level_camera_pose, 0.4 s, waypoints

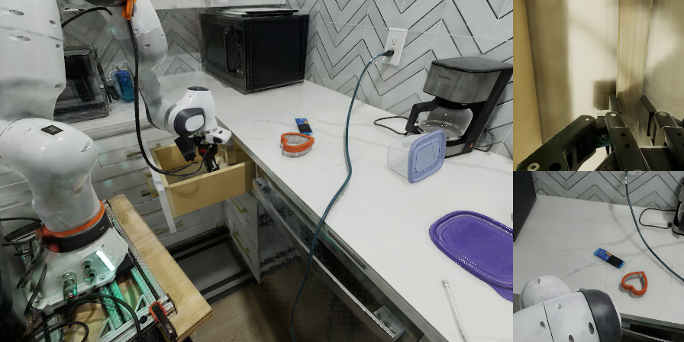R -185 590 809, 0 100 0, -47 0 88, 23. Camera 418, -1 57 82, 100 2 0
R454647452500600500453500588023

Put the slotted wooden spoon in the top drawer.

R454647452500600500453500588004
